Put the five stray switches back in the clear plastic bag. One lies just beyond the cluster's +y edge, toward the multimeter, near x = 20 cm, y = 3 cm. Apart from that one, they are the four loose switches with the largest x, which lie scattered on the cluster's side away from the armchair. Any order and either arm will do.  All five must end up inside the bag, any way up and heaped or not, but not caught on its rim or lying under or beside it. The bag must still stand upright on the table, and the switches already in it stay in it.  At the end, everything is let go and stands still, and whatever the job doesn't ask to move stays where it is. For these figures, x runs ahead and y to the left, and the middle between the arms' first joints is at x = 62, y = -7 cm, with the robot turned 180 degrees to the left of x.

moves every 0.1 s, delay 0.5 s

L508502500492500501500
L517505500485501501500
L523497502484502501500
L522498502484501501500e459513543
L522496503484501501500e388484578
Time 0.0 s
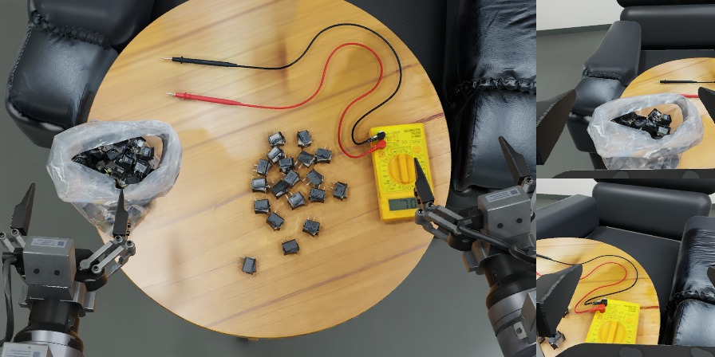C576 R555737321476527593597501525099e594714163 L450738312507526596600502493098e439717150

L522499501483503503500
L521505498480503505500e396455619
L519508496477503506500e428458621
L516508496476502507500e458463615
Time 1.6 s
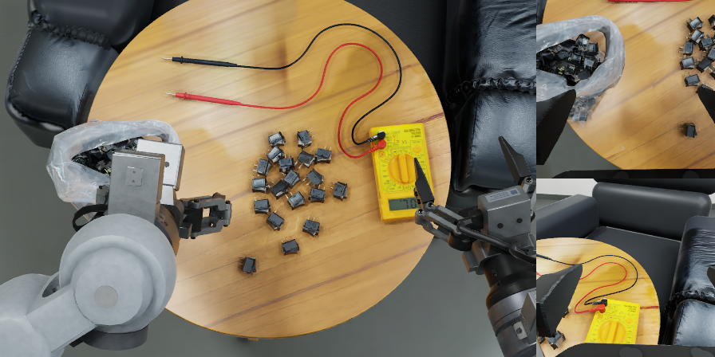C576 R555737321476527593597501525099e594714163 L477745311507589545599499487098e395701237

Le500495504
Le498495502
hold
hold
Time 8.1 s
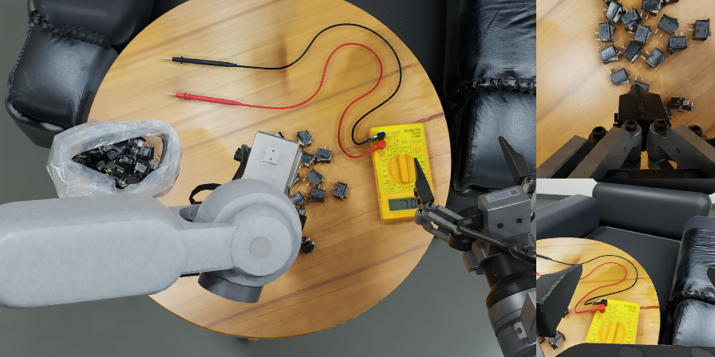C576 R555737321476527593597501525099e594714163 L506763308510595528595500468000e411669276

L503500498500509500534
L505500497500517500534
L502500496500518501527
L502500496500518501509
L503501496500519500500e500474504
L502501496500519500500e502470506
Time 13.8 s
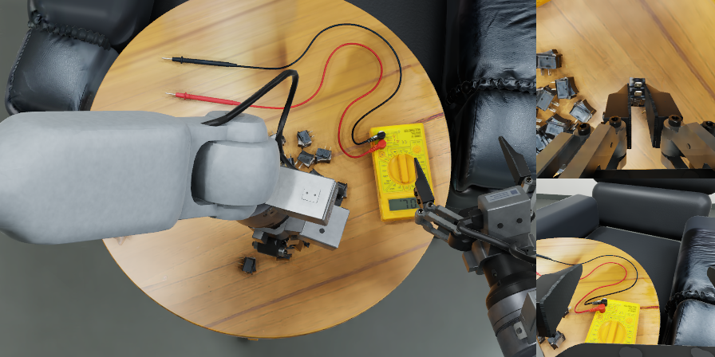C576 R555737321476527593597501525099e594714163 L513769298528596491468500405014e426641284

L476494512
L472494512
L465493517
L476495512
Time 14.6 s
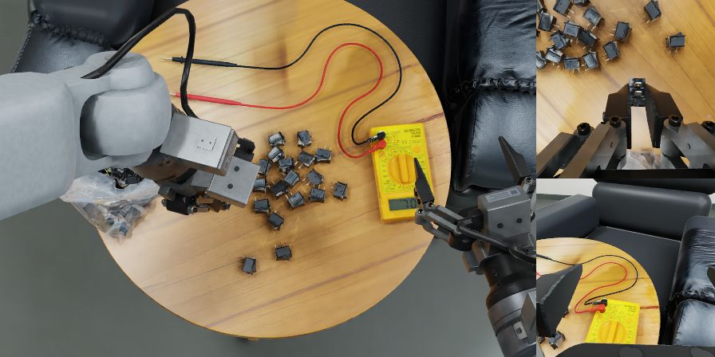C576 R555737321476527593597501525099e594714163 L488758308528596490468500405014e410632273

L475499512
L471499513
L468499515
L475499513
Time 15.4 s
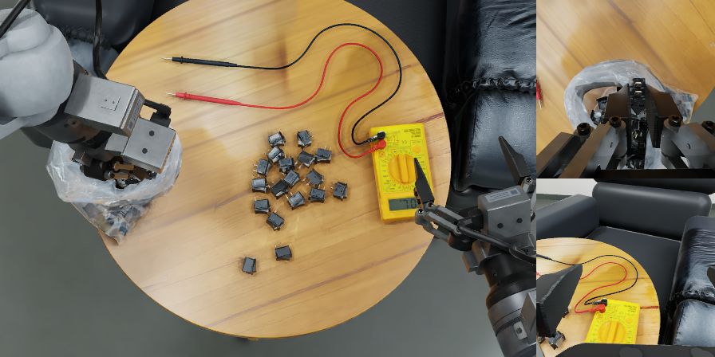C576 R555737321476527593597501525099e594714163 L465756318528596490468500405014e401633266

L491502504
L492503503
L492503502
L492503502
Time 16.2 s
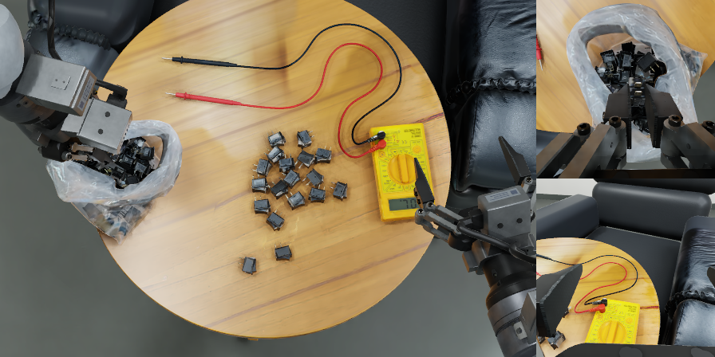C576 R555737321476527593597501525099e594714163 L456757323528596491468500405014e398635264

hold
hold
hold
L500503498
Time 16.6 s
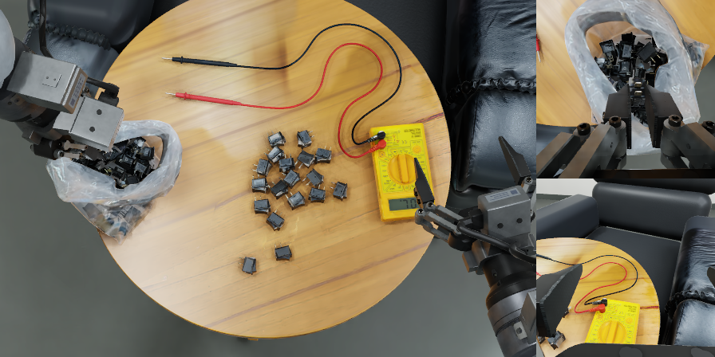C576 R555737321476527593597501525099e594714163 L454758323528596491468500405014e398635264

L501506497
L501507498
L501507499
L501504500
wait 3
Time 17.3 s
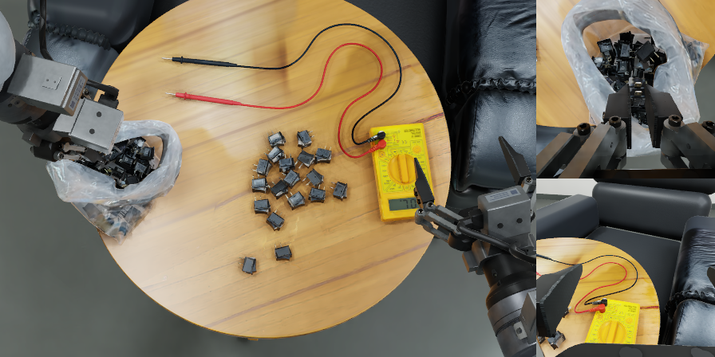C576 R555737321476527593597501525099e594714163 L454759323528596491468500405014e398636264

hold
hold
hold
hold
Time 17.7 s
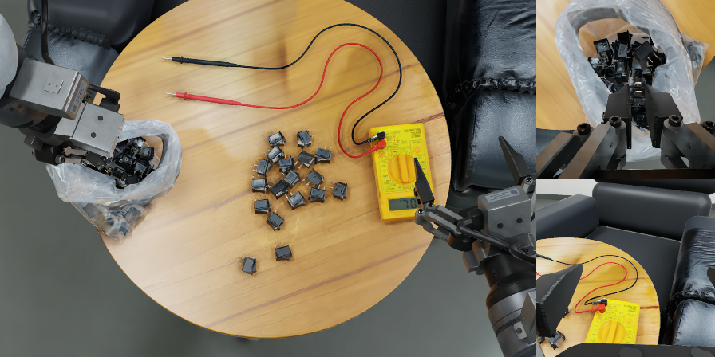C576 R555737321476527593597501525099e594714163 L454760323528596491468500405014e398637265

L500500501500500500521
L500500500500500500521
L500500500500500500518
L500500500500500500506
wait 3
L513494499
L526489497
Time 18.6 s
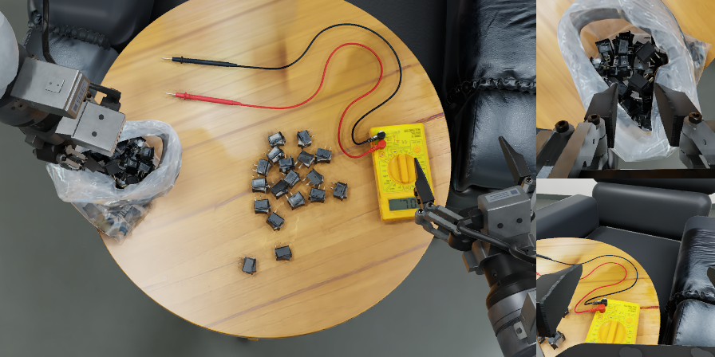C576 R555737321476527593597501525099e594714163 L454760323528596491468500405033e398637265

L538490497
L539496496
L538499495
L538501494499500500500e510509511
L538502495e510511511
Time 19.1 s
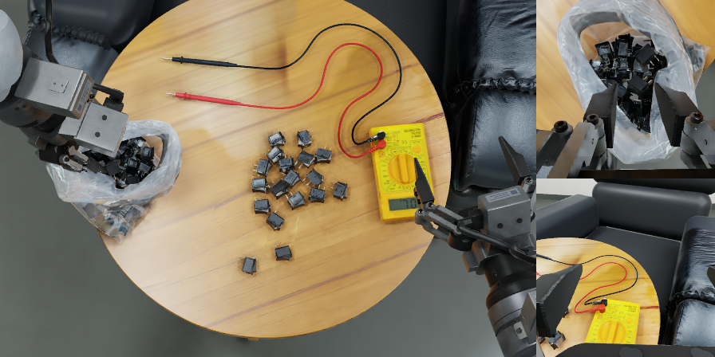C576 R555737321476527593597501525099e594714163 L456759322527596491469500405034e399636266

L538503494
L524501496
L523501497500499499500
L529503497
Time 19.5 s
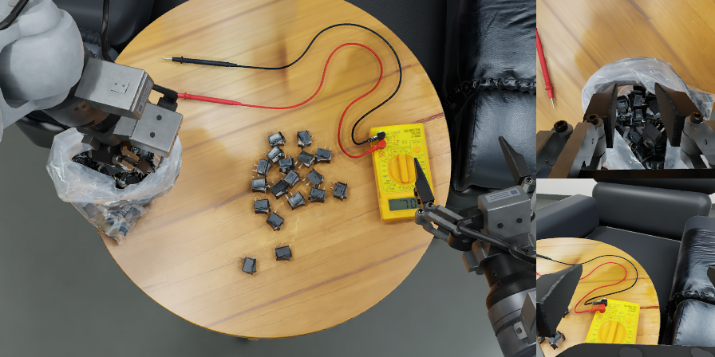C576 R555737321476527593597501525099e594714163 L471758322527596491469500405034e404635270

L539504494
L524502496
L523503497
L529505498
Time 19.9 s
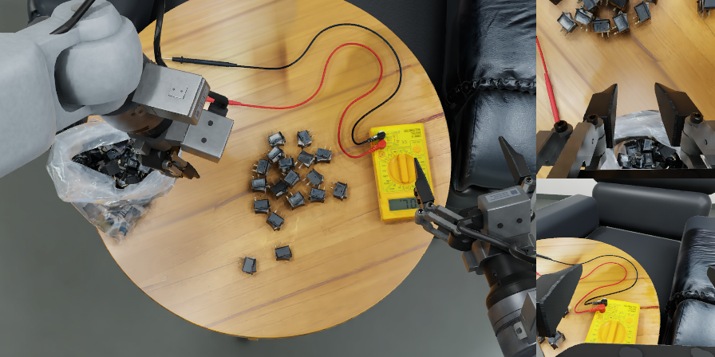C576 R555737321476527593597501525099e594714163 L483759320527596491469500405034e409638274

L539506495e519516512
L522503498e509512506
L522504498
L527506498500498500500
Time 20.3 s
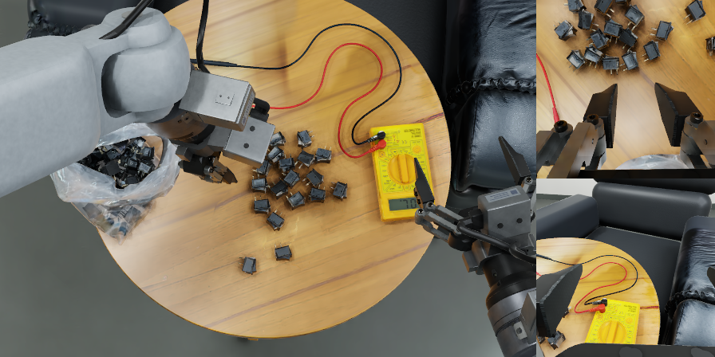C576 R555737321476527593597501525099e594714163 L495760319528596491470500405034e414641279

L533507495
L522505497
L517505500
L515506500
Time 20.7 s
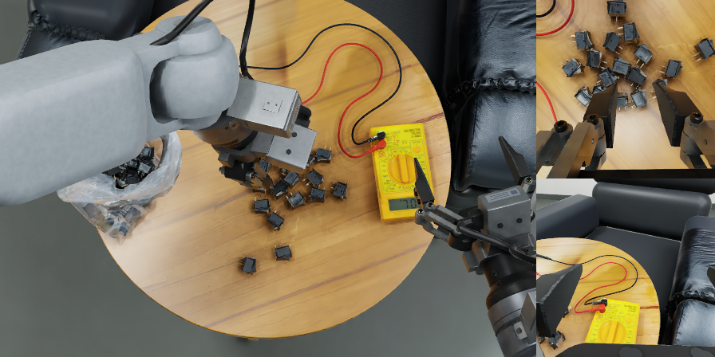C576 R555737321476527593597501525099e594714163 L506762318528596491470500405034e420645282

L514507499
L511505499
L509504500
L508503500
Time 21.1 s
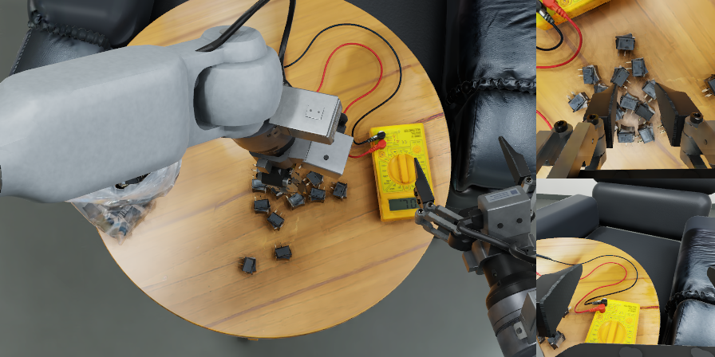C576 R555737321476527593597501525099e594714163 L516764317528596491470500404034e427648286

L508503499
L508503499
L507503499
L505502500
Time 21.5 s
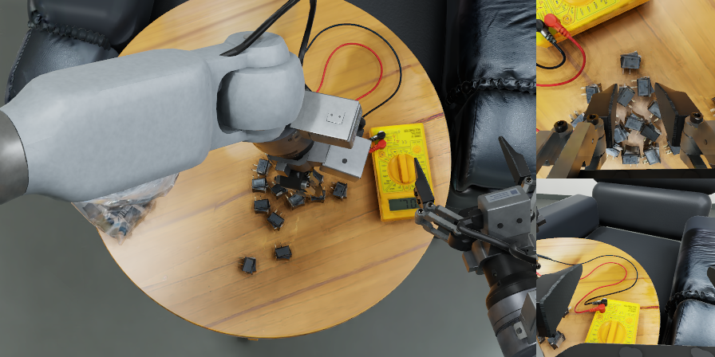C576 R555737321476527593597501525099e594714163 L522767316528596491470500404034e431650287

L503501501
hold
hold
hold
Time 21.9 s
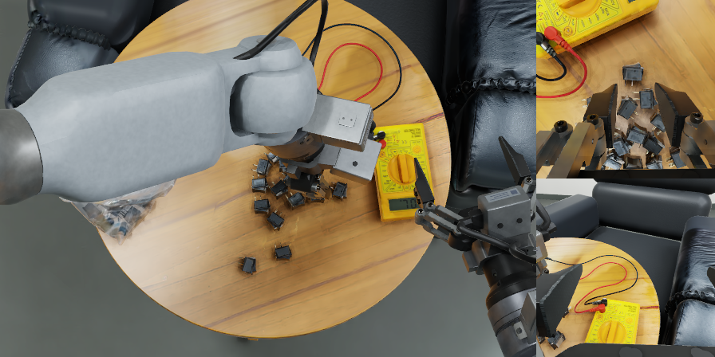C576 R555737321476527593597501525099e594714163 L524768316528596491470500404034e433652288

hold
hold
hold
hold
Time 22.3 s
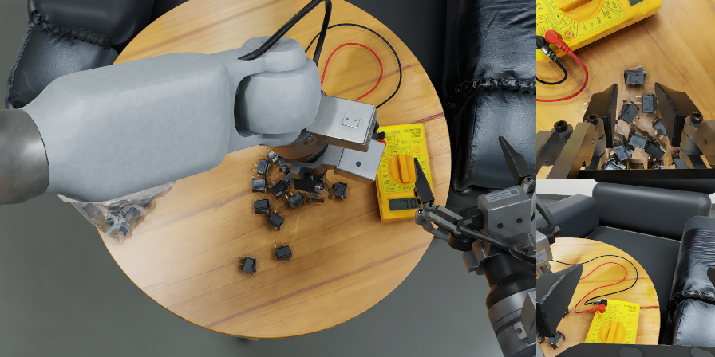C576 R555737321476527593597501525099e594714163 L525769316528596491471500404034e434652288

L502506499500504500500
L503511499500507500500
L501510499500505501500
L499508500
L500507499e499512499
L501509498e498514499
L501508498
L501507500
L501507500
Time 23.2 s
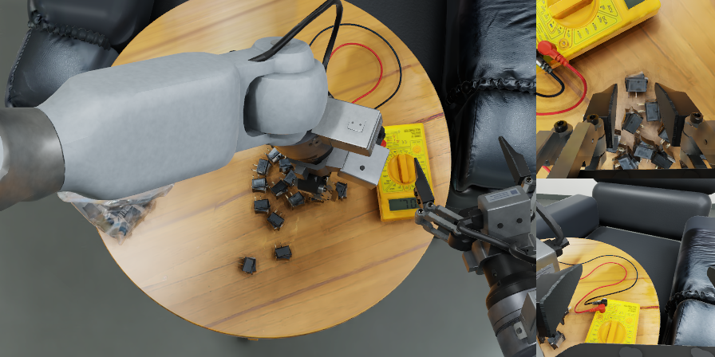C576 R555737321476527593597501525099e594714163 L526772316528596490465500406034e436654289

L501505500
L499502500e497507499
Le497506499
hold
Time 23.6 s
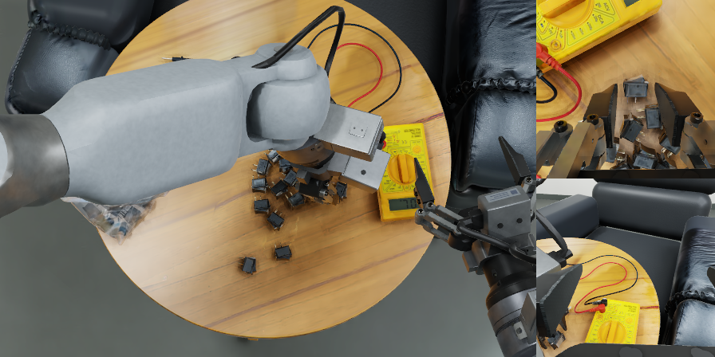C576 R555737321476527593597501525099e594714163 L527775315527596489465500406034e436658289

hold
hold
L499500500500500500467
L499500500500500500467
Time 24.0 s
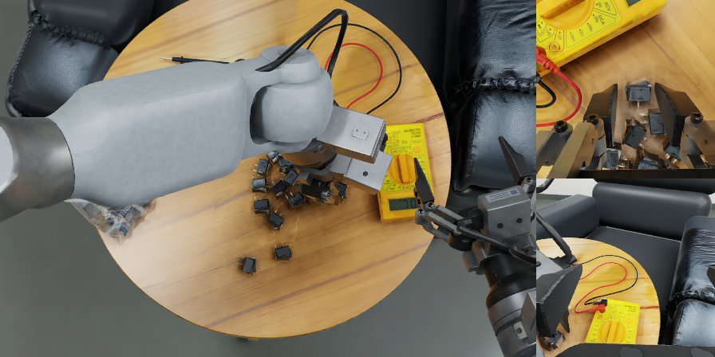C576 R555737321476527593597501525099e594714163 L527776315527596490465500406034e437660289

L499500500500500500478
L500500500500500500482
L500500500500500500482
L500500500500500500482
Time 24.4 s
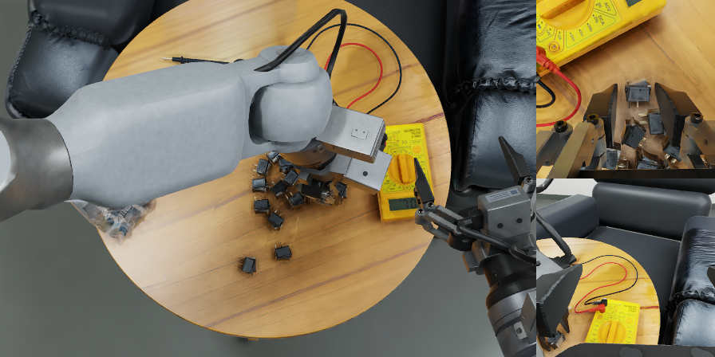C576 R555737321476527593597501525099e594714163 L527776315527596490465500406028e436660289

L497486501
L493471501500501500490
L480465505500503500490
L468469505500504500490
L462479505e467488487
L464486503500503500490e469494487
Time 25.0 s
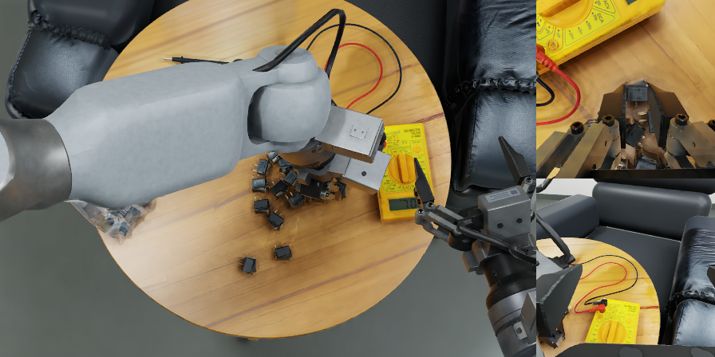C576 R555737321476527593597501525099e594714163 L527776315527596489465500406020e435659288

L468489501500503499490
L480492502
L477493502500502500490
L471493500499503500490
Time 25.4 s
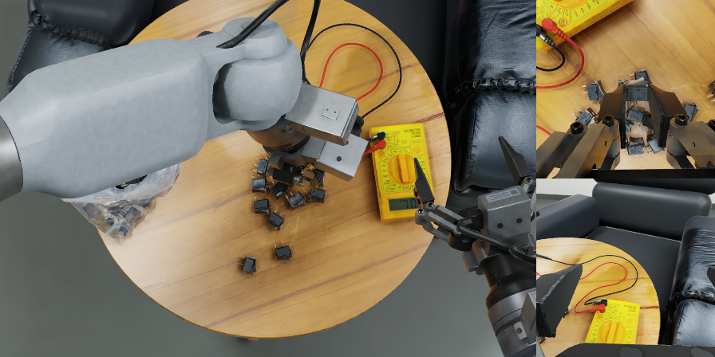C576 R555737321476527593597501525099e594714163 L517764317526596488462499408020e428651286

L462493506500502500490
L477496503
L477497502500501500490
L471496502500503500490
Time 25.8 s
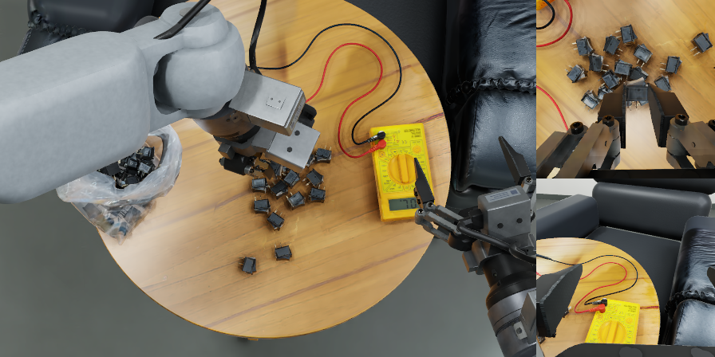C576 R555737321476527593597501525099e594714163 L505759317527595487457500410020e417648281

L462495505
L476497504e486503490
L476499504500502500490e486506490
L474499503
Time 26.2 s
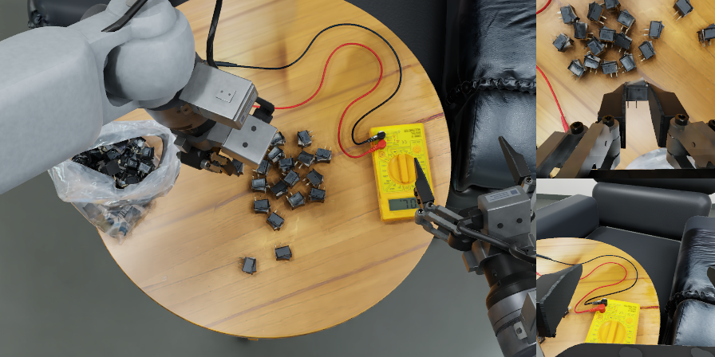C576 R555737321476527593597501525099e594714163 L494757318527595486456500410020e411646277

L469499505500501500490
L475499504
L480501503501501501490
L483503503
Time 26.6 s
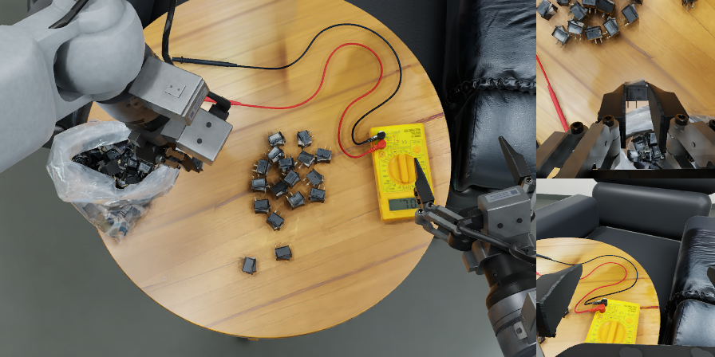C576 R555737321476527593597501525099e594714163 L482756319526596486453500412020e405645272

L487504501500501500490
L489503502
L491503501
L492503501
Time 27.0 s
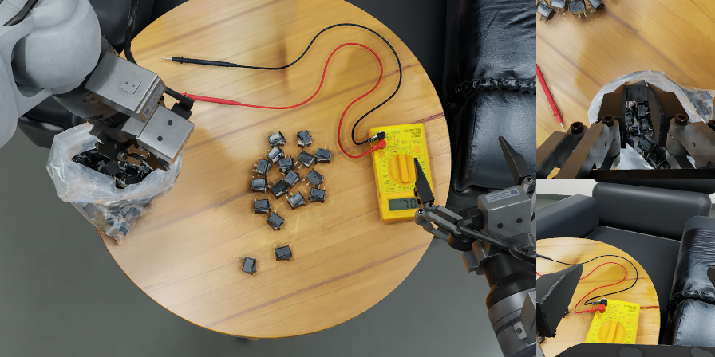C576 R555737321476527593597501525099e594714163 L472756320526595485451500413020e400646269

L492503500500501500490
L491504501
L492503501e497506497
L495502500e497506498
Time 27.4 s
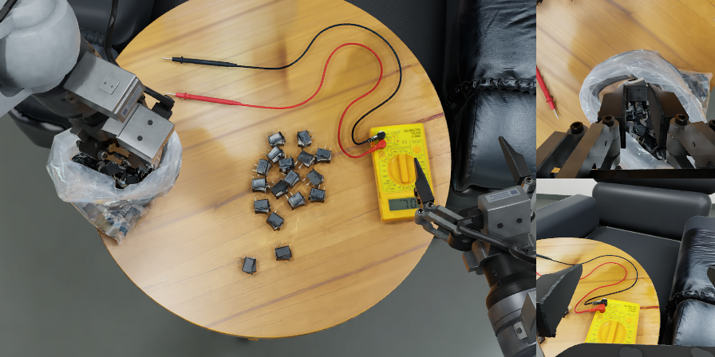C576 R555737321476527593597501525099e594714163 L467757321525596485450500413020e399646267

hold
hold
hold
hold
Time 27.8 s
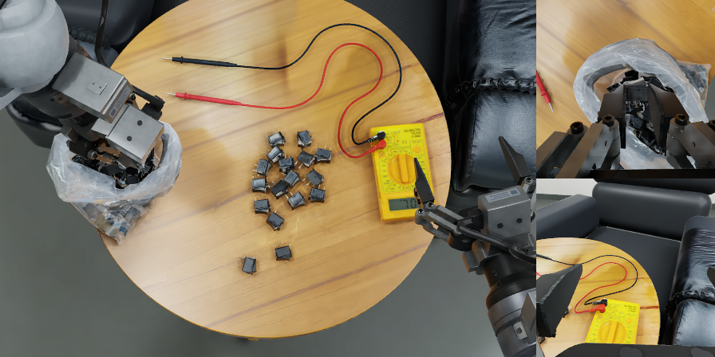C576 R555737321476527593597501525099e594714163 L464758321525596485449500414020e398646266

L500507500
L500512501
L500514501
L500508501
L500507500
L501507501
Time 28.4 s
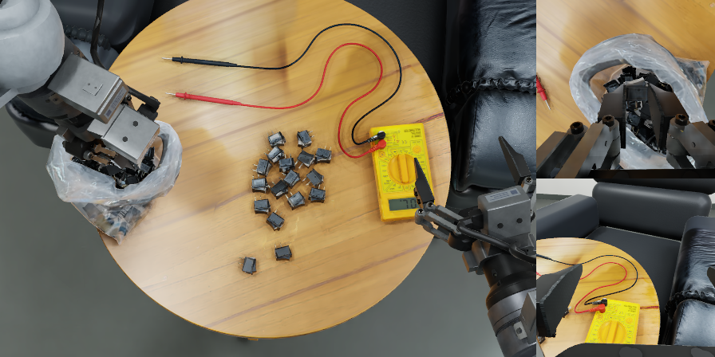C576 R555737321476527593597501525099e594714163 L463759321525596485449500414020e397648266

L501508500
L500508500
L500508500
L500507500
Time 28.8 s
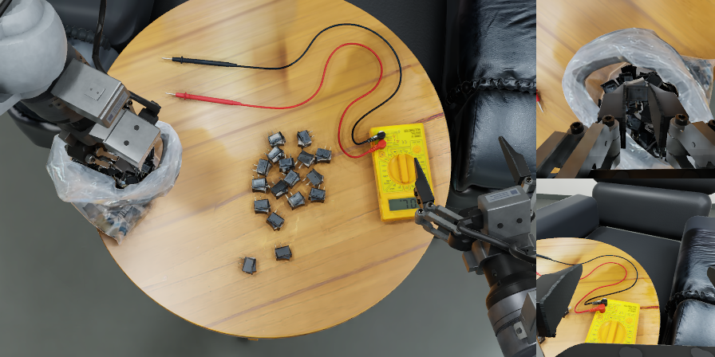C576 R555737321476527593597501525099e594714163 L463762321525596485449500414020e398650266

L501504500
L501502500
hold
hold
